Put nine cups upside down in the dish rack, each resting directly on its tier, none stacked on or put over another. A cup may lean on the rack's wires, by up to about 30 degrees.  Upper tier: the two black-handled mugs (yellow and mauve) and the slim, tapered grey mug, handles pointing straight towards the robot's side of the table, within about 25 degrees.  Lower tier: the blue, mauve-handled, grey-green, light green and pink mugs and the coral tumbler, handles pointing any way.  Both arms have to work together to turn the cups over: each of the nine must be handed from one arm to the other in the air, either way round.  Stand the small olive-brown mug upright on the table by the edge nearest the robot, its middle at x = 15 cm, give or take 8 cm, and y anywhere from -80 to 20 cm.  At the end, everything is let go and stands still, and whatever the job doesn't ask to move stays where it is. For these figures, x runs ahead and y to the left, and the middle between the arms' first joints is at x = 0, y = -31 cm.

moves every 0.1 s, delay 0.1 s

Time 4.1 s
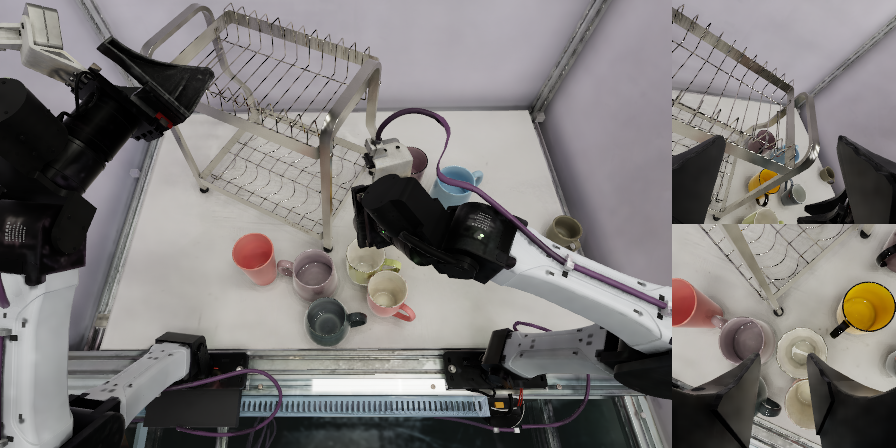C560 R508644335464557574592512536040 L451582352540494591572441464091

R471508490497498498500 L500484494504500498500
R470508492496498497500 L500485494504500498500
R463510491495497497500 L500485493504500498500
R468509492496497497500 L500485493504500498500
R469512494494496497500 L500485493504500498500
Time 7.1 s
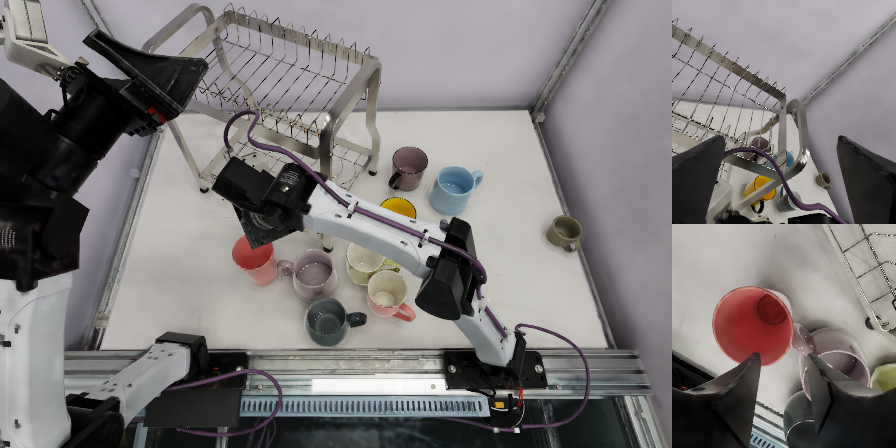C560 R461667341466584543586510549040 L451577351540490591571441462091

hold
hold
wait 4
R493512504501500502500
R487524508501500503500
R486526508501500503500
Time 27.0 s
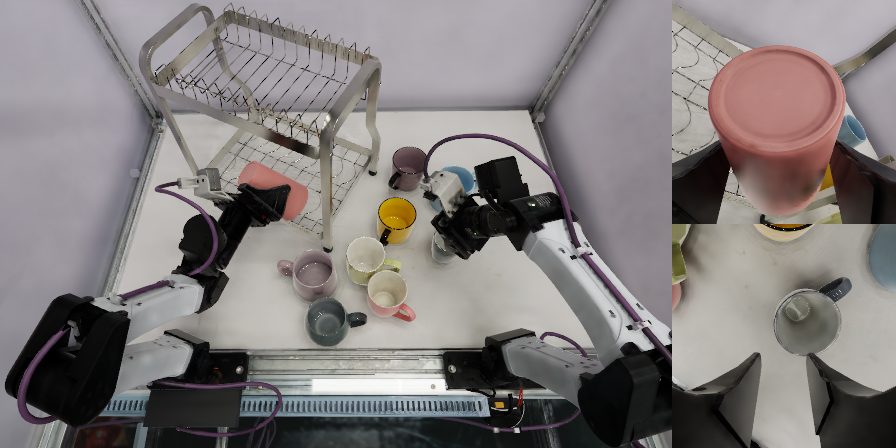C560 R556678341466586539566493575039 L464663367538495592572439467076

R498496501
R498497502
R499498501
R499498501
R500498501
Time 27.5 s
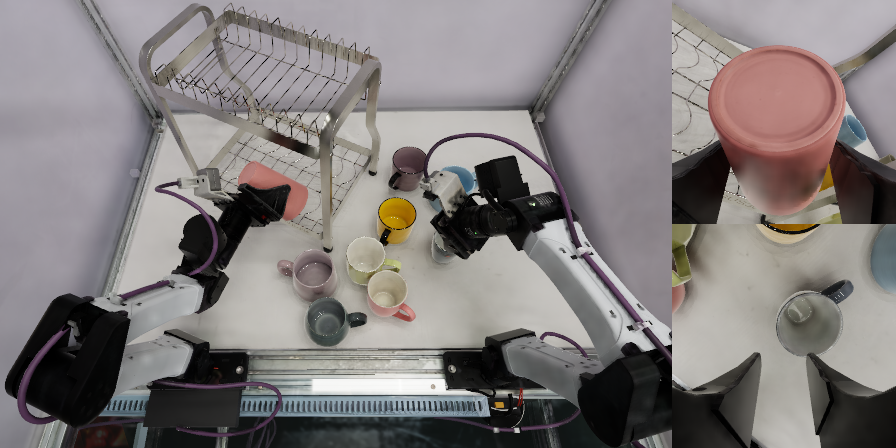C560 R556677341464585539565493576039 L464663367538495592572439467076

R500498501
hold
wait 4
R498503505501501500500 L502499513504499505490
R496506509503502501500 L505499527508498510490
R495511509503502501500 L507506539507498513490
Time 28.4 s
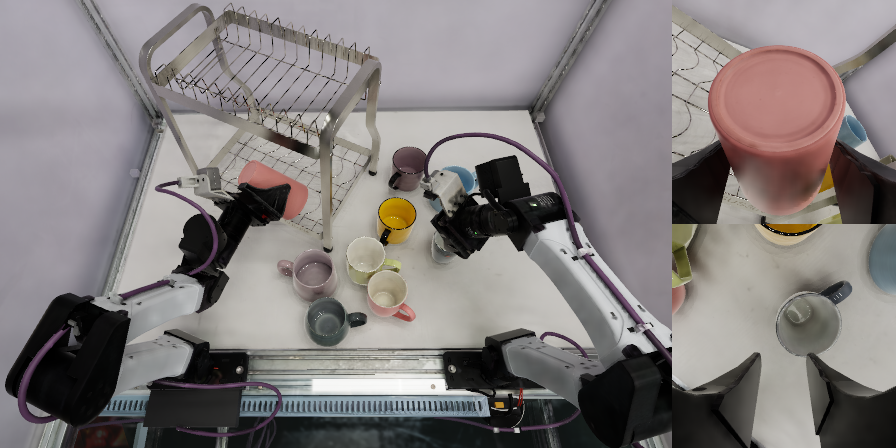C560 R555677342464584539565493576039 L464662368538494592573441466076

R495517507 L507515543505498515490
R497524502 L505518542504498515490
R498523500498502499500 L504513532504498512490
R499522500498502498500 L506513532503498513490
R500522500498502498500 L506514534502498514490
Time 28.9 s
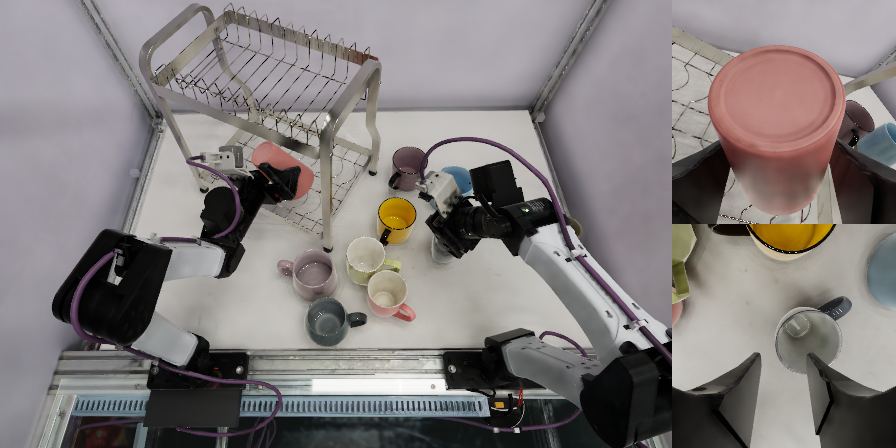C560 R553679344462582542565491576039 L467667384537497593582455466076

R501525500497502498500 L507516541502498515490
R502525499496502498500 L505519534500498513490
R502524499496502498500 L504524533498498515490
R502523499497502498500 L504525535497497516490
R501524498497502498500 L506524542497497517490
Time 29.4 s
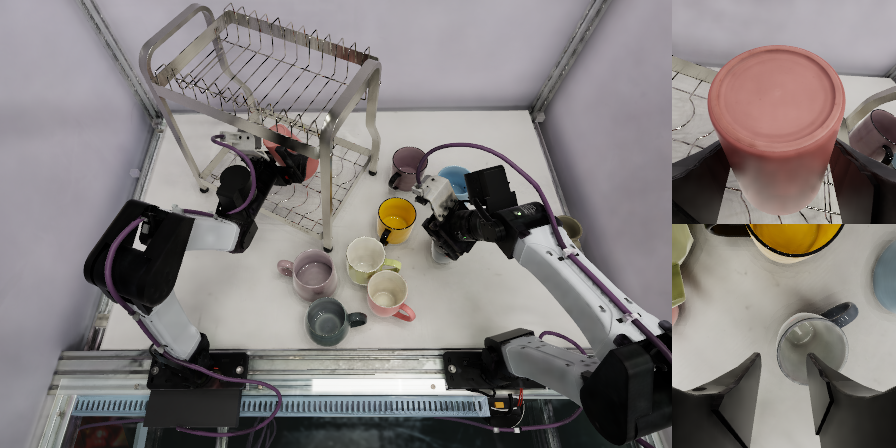C560 R552683344462582542564491576039 L471668398537497593588468464076

R502522498497502498500 L504526535496497515490
R502523498496502498500 L503531533493497517490
R503523499497503498500 L503533532492496519490
R503524498497503498500 L503531533492496519490
R503524497496503498500 L503530529491496519490
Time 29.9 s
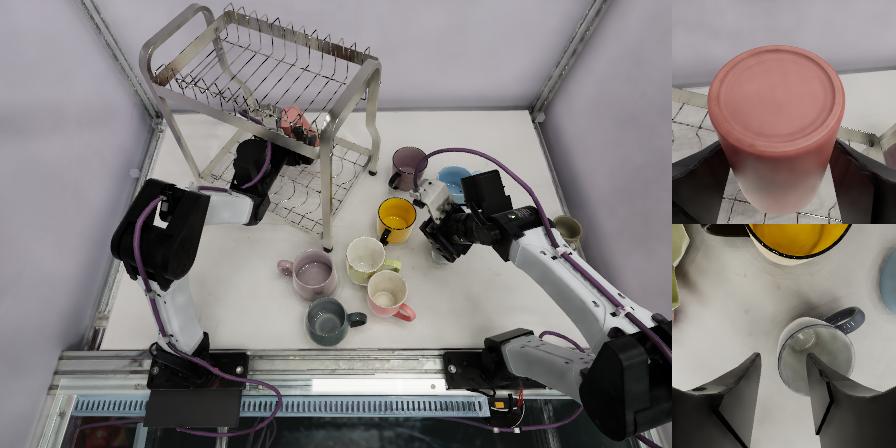C560 R551687344461582542564491576039 L475670413536501593592484464076

R503521498497502497500 L503531522489496518490
R503520498497502497500 L503529518489497517490
R503519497497502497500 L502528512490497513490
R504519496497502497500 L501532505492498510490
R504519496496503498500 L501537500492498507490
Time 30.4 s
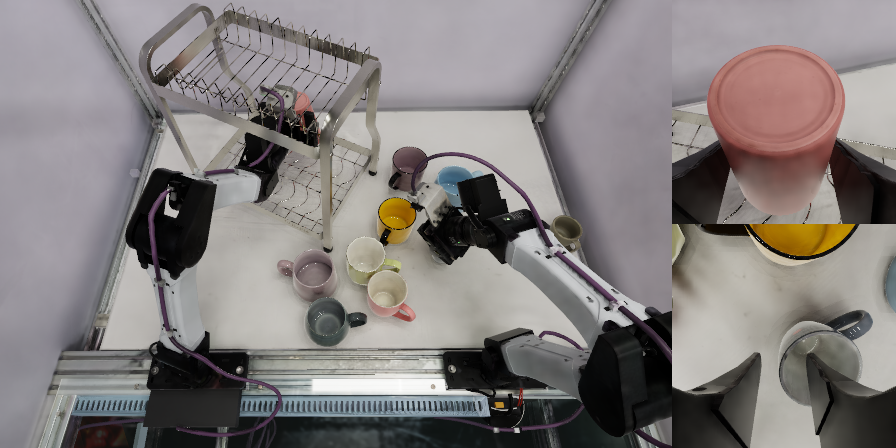C560 R551690345461582542564491576039 L476670423533509594594497467076

R504519495496503498500 L502537499493498505490
R504519495496503497500 L503534500495498504490
R504518495496502497500 L503529500496499503490
R504518495496502497500 L503525500497499502490
R505518495496502497500 L503520500
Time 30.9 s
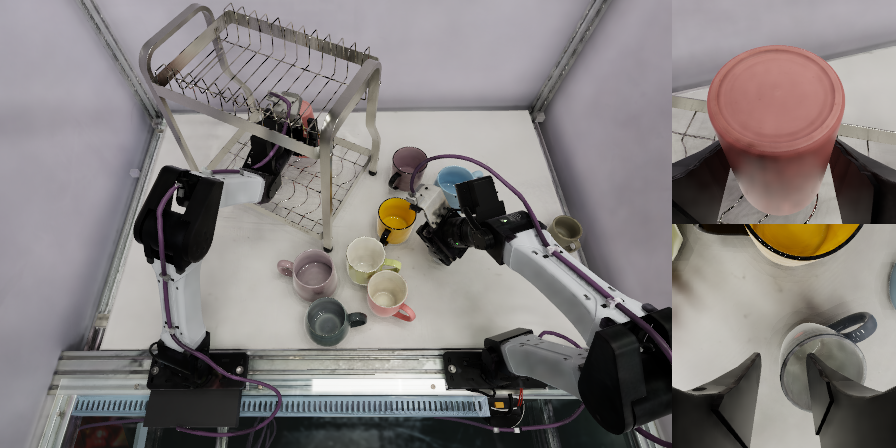C560 R551691345462583541564492576039 L476678424532515593595499468076

R505517495496502497500 L503515500
R505516494496502498500 L503512500
R505515495496502498500 L503510500
R505515495496502498500 L503510500
R505515494496502498500 L503510499
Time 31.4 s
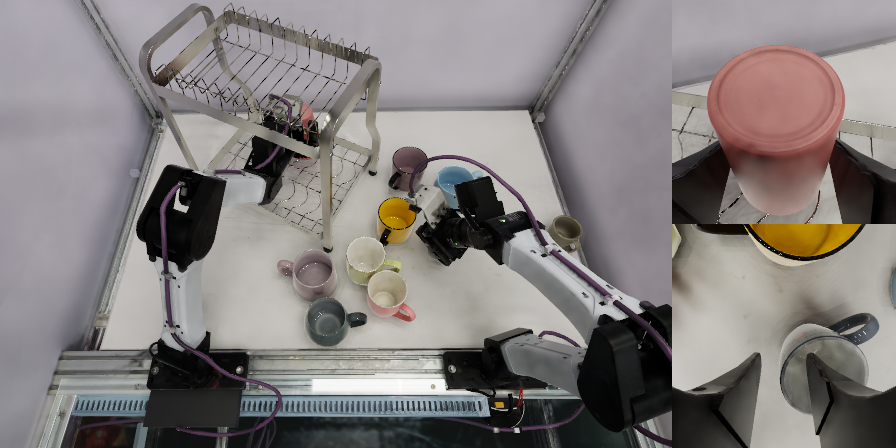C560 R551692345462583541564492576039 L476680424532516593595499468076

R505513495497502498500 L503510499
R504507497498502498500 L502510499
R503502500 L501507499
R501500502 L499503500
R501499501
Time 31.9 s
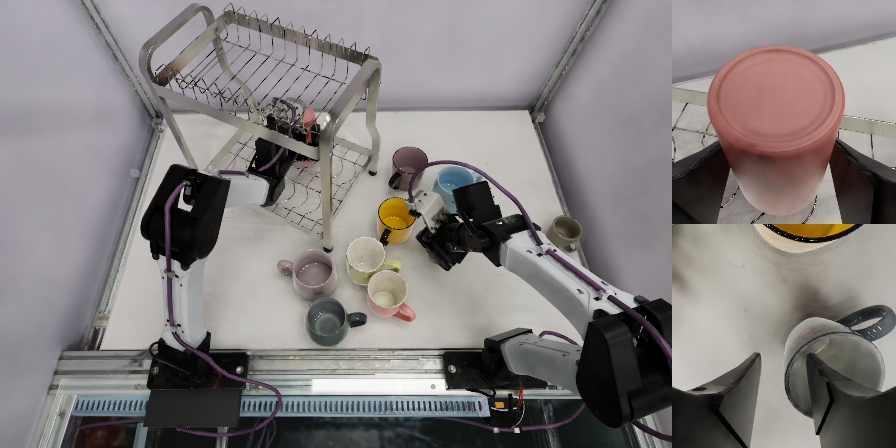C560 R552696343464585539565493576039 L477682424532516593595500468076

hold
hold
hold
R499499500500500500460 L500501499500500500516
R499499500500500500460 L500501499500500500516
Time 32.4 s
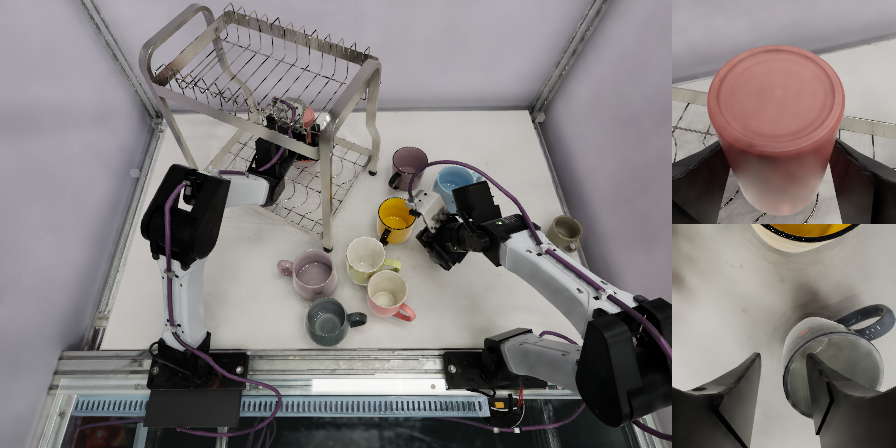C560 R552696343464585539565493575033 L477682424531516594595500469076

R500499500500500500473 L500501499500500500515
R499499500500500501495 L499504499
R499499500500500501495 L499505498
R499499500500499501495 L499506498
L499506498
R500500496498499500495 L496499489
R500501492497499500495 L493491480
R502490491496500499495 L490491466497500498500
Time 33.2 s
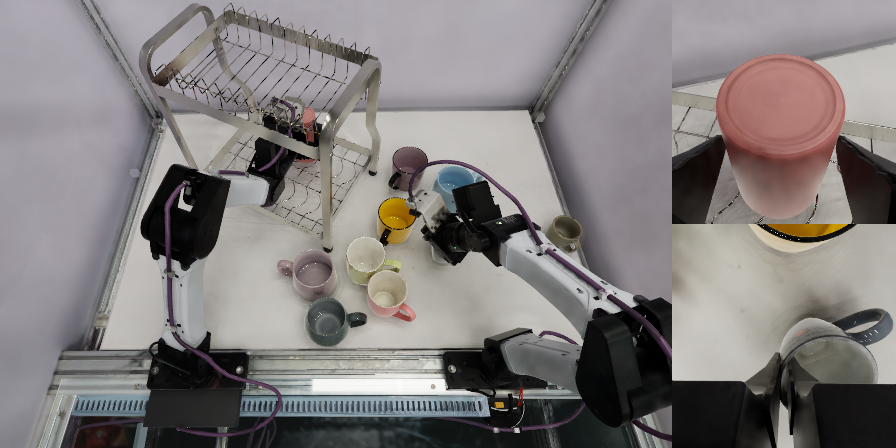C560 R552696344465585539566492575005 L477682423531515594595500469090

R505479491494501499495 L489482457498500494500
R505477492494501499495 L493476465501500493500
R499464499503498499495 L496481466499500490500
R493457503511495499495 L498489466497500489500
R490454503514494499495 L497497462494500489500
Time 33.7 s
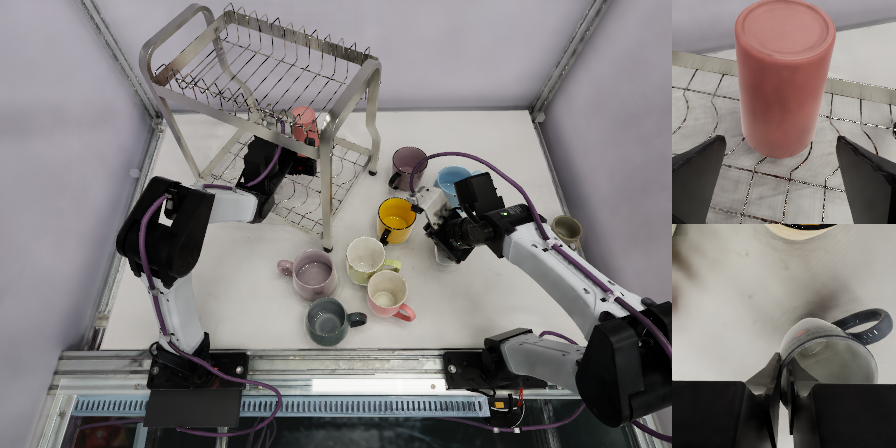C560 R553691341466588535566496575005 L473682410531520593595496469090

R485452504519492499495 L497496458491499488500
R483454504522491498495 L497492457490499487500
R486463503520492498495 L498493460490499488500
R485466502521491498495 L497497457487500487500
R485468503523490498495 L497502454484500487500
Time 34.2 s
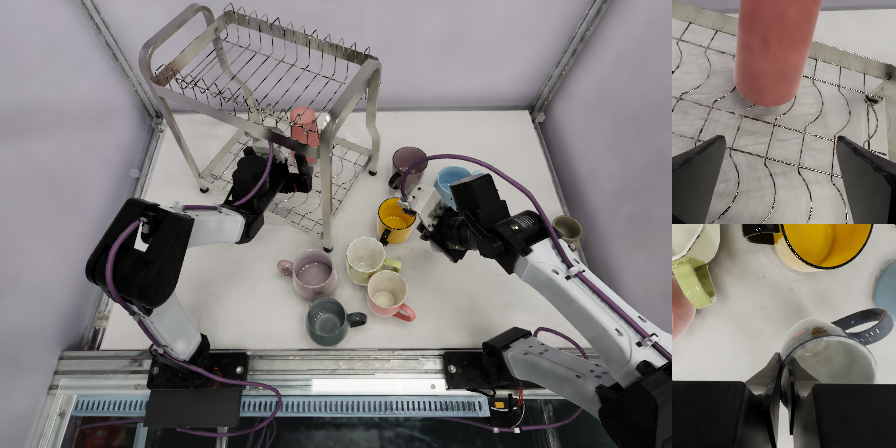C560 R546678339462581545557482580005 L471681396532525591594483471090

R486472505521491497495 L498506458484500489500
R483473504524490498495 L499503455482500488500
R482475504526489497495 L501502453481501487500
R486480505523491497495 L501505459482501489500
R483476505526490498495 L501504456481501489500
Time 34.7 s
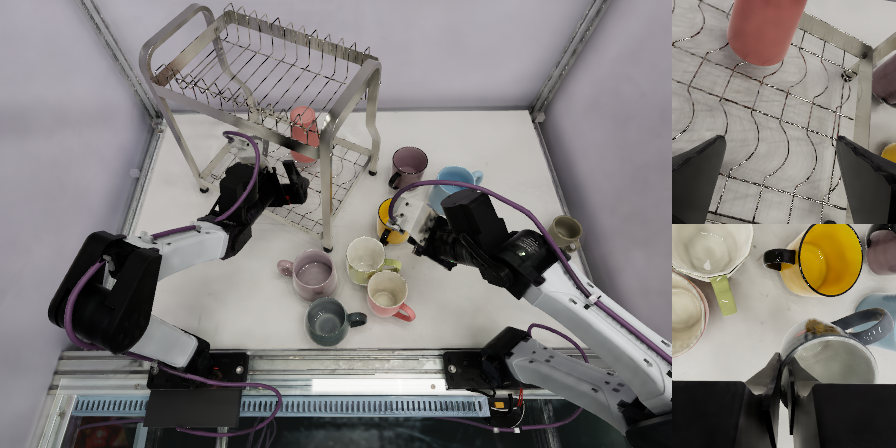C560 R539672335456573553544466583005 L469679382534533588591467477090

R481473507528490499495 L502503454479501488500
R476472503531487499495 L502502447475502487500
R472469501533485500495 L502497444474502486500
R473466502534486501495 L502495445474502486500
R473465502534487501495 L503494446473501486500
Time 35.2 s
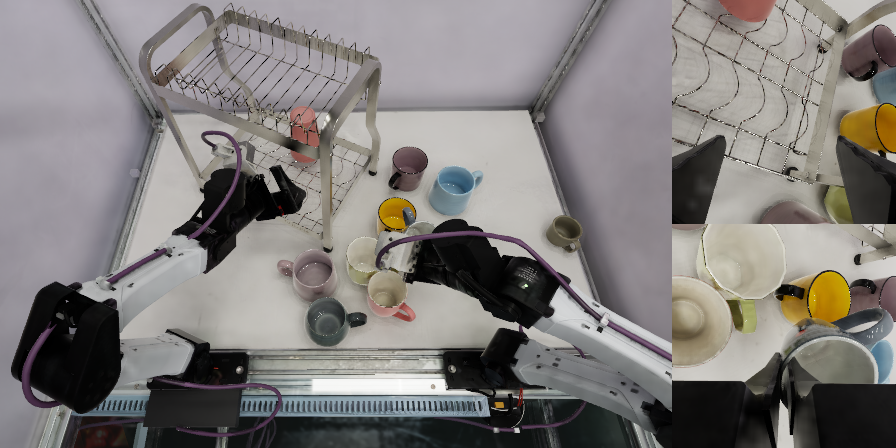C560 R531669330447562558525446580005 L468674368540543581586451484090

R472463502534487502495 L504487450473501486500
R472462501534487503495 L506479453474501485500
R472462500534487504495 L506474454474501485500
R472461498534487505495 L507474453474501485500
R471460497534487505495 L506475453473501486500
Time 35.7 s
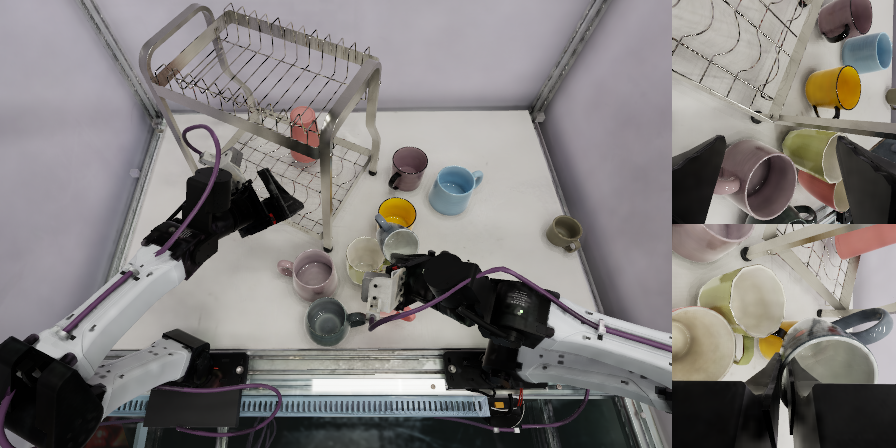C560 R521665325434547559504424565005 L470666354548554569577436497090

R471458496534487506495 L506473453473501486500
R472457495533486507495 L505471454473501486500
R472458493533486507495 L505470454473501486500
R472459491532486507495 L504468455473501486500
R470461488532485506495 L505467455473501486500
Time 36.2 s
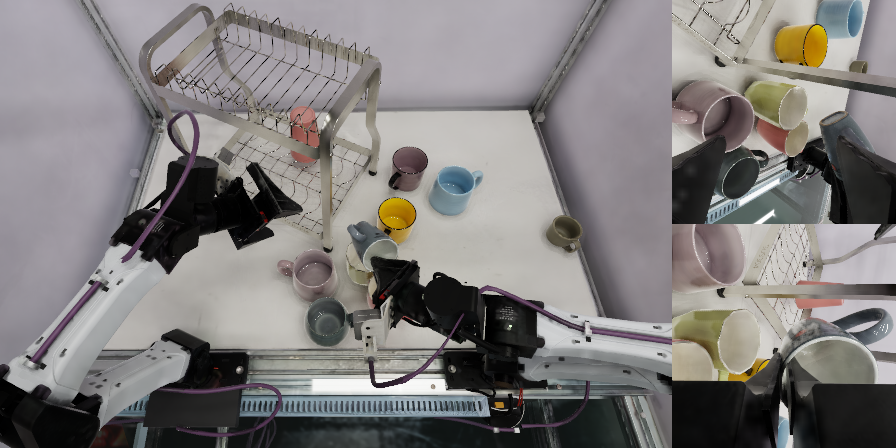C560 R511661321422531554491408539005 L472654342557561554566426513090

R471463488530485506495 L505466457474501487500
R474464489528486507495 L505469460476501488500
R478465490524488508495 L504474465479501489500
R481466491521490508495 L503481470481501491500
R484467492518491508495 L502485475483501493500
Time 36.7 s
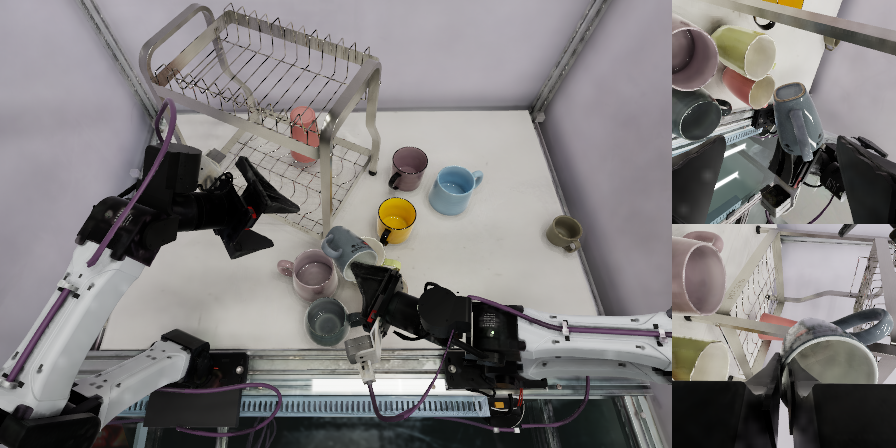C560 R502658317414522546482402512005 L474641331566563542556422528090

R487470493515492508495 L502485479486501494500
R490473494513494508495 L502486482488501494500
R491475496512495508495 L501488484489501495500
R492476497511496508495 L501489485490501495500
R493476497510496508495 L501489486490501495500
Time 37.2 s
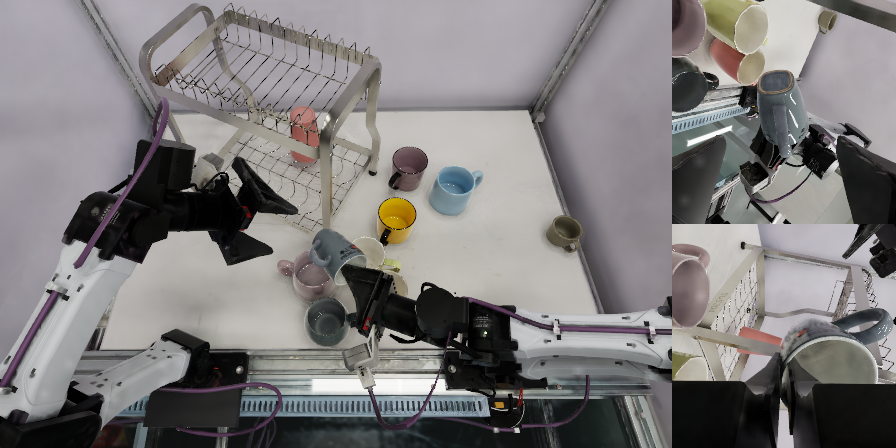C560 R498656315410518540480402500005 L474637327569563535553422535090

R494476497510497509495 L502489487491501495500
R495476498509498509495 L502490488491501496500
R496477499508499509495 L501492489493501496500
R498477500507499509495 L501495491493500497500
R498476500506499509495 L500496491494500497500
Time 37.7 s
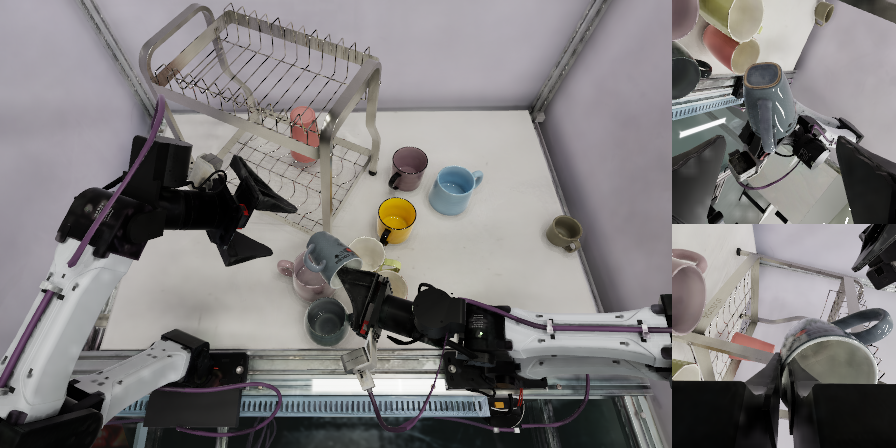C560 R497656314409518537479402495005 L475634325571562533551423538090

R499476500506500509495 L500497492494500498500
R499477500505500509495 L500497492495501498500
R500478501505501509495 L500497493496501498500
R500481501504500508495 L500497495497501498500
R500485501502500506495 L500498497
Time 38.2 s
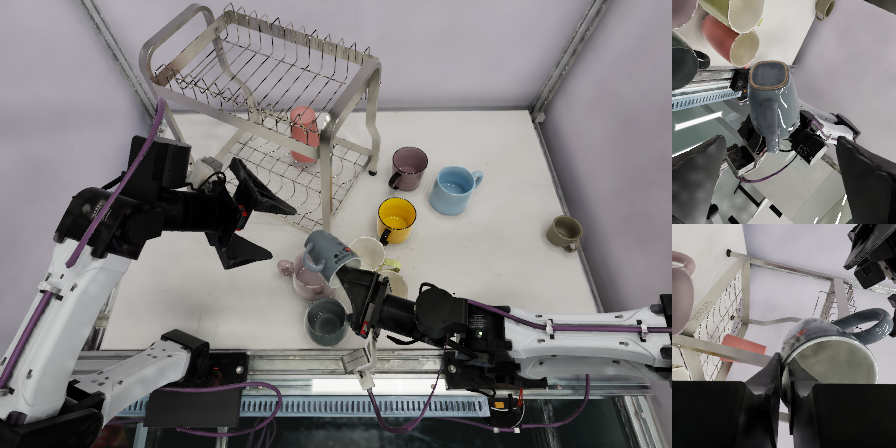C560 R496654313408513537482402491005 L475634323572563530550423541090

R500489500501500505495
R501493501
R501496501
hold
hold
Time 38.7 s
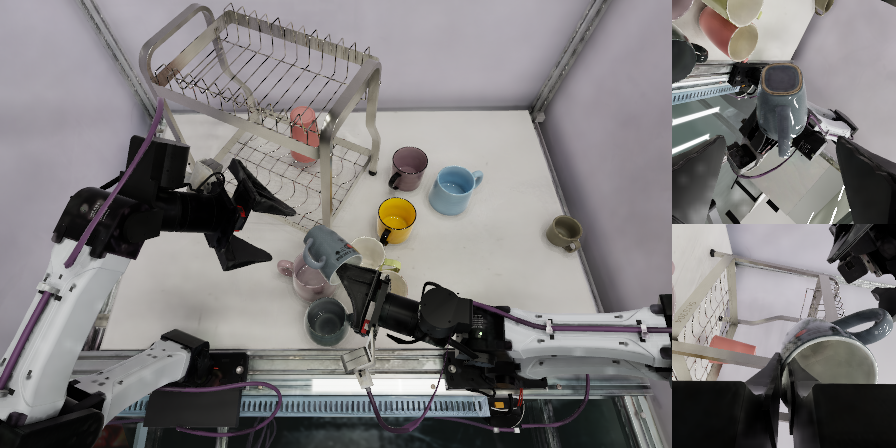C560 R496650313407508537488401489005 L475633323573562528549424542090

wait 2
R500502500
R500502500
R500502500
R500502500
R500502500
R500502500
R500502500 L512505507500496503500
R500502500 L524510513500493505500
R500502500 L532514512500494505500
L531516511501495504500
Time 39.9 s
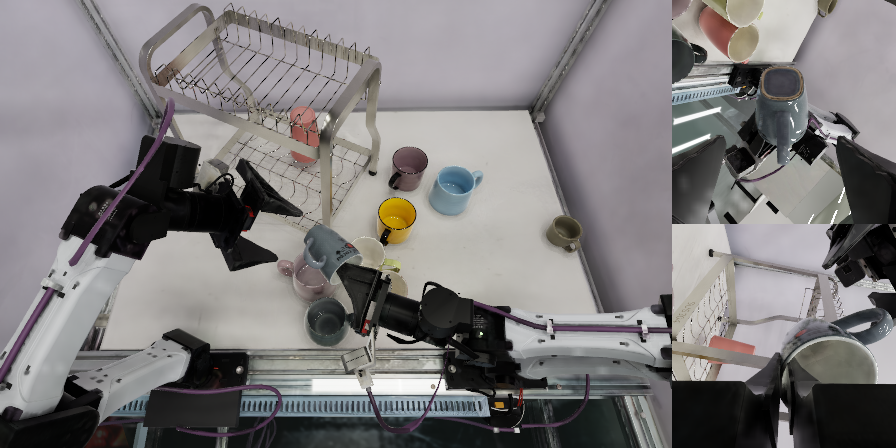C560 R496650313407507537488401489005 L479634322571564528551425543090

L525518511501494502500
L520521510500494502500
L515519509500495501500
L513517507500496501500
L511515506500497501500
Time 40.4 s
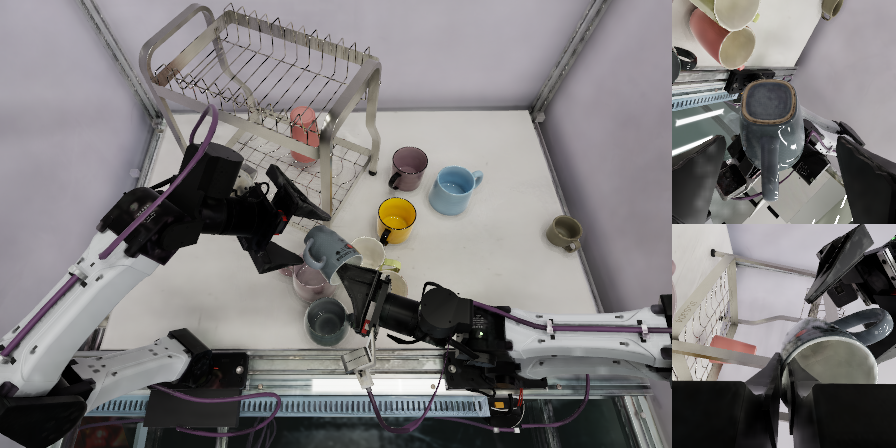C560 R496651313407508537487401489005 L488639323570566528552426544090

L510515503
L509515503
L508516502
L508515502500499502500
L509516502
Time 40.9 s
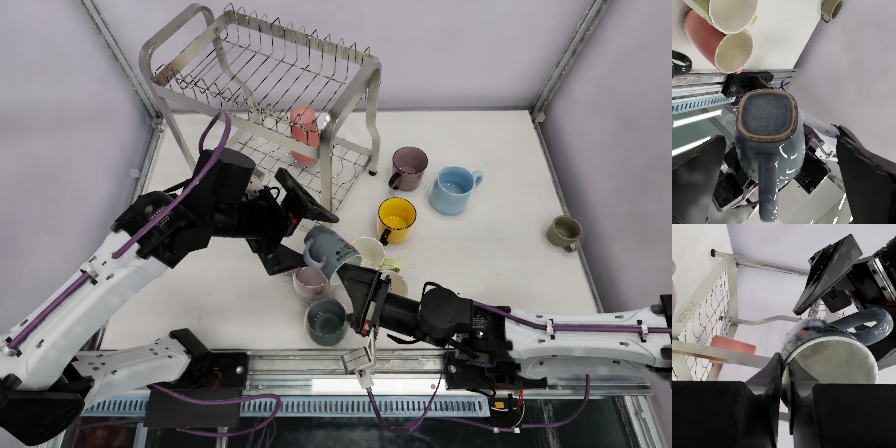C560 R496651313407508537487401489005 L491641323570566529551426544090

L506514503
L504513502
L502510502
L501509502
L501510501
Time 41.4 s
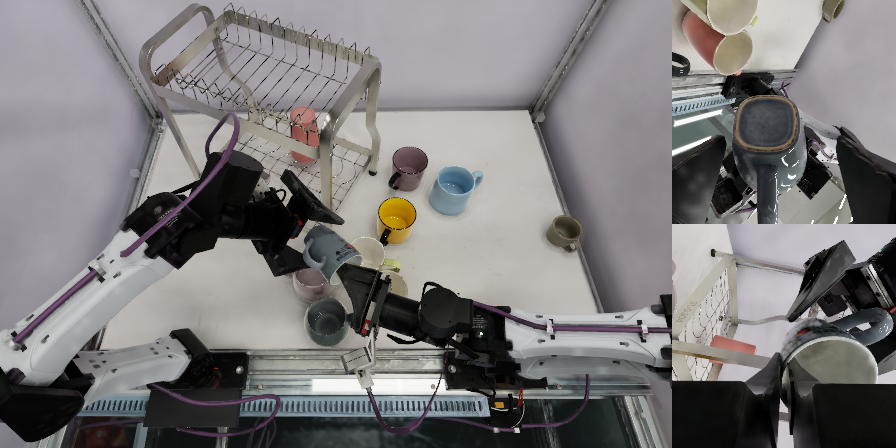C560 R496651313407508537487401489005 L493642324570566528551426544090

L501510501
L500509501
L500504501
hold
hold
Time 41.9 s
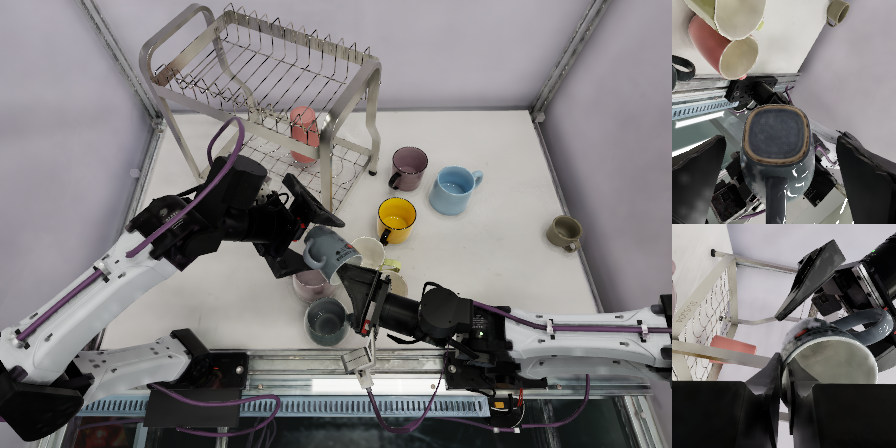C560 R496651313407508537487401490005 L493645324568567529552427545090

hold
hold
L500500499500500500460
L500500499500500500460
L500500499500500500460
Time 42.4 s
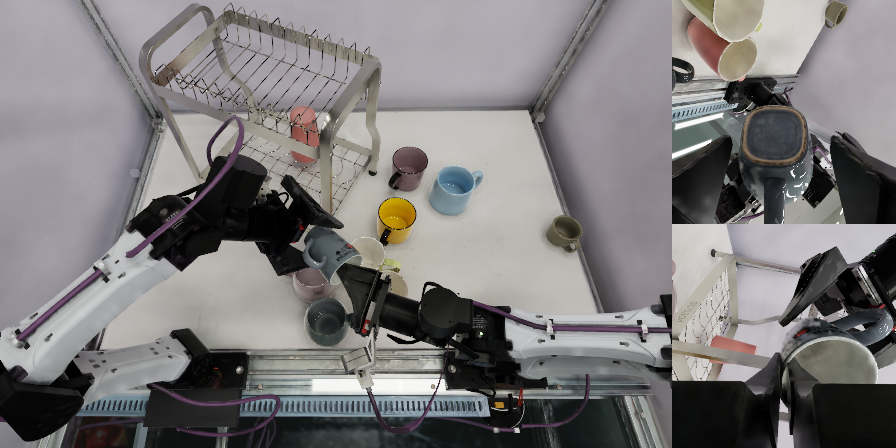C560 R496651313407508537487401490005 L493645324568567530552427545068

L500498499500501500460
L500499499500501500460
L500499499500501500460
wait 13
R500500499500500499535
R500500499500500499535
